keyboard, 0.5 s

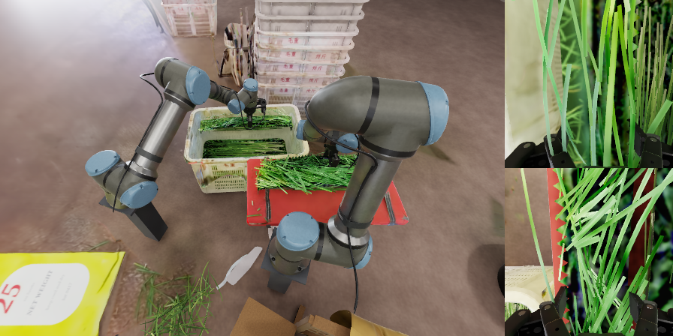R 365 876 724, -1 100 0, 4 0 -100, 75. L -13 981 1132, -1 98 20, 5 20 -98, 74. Camera 1305, 0 79 62, 100 0 0

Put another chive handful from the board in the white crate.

R> x1 L> a1 f95 w15 i7 x1
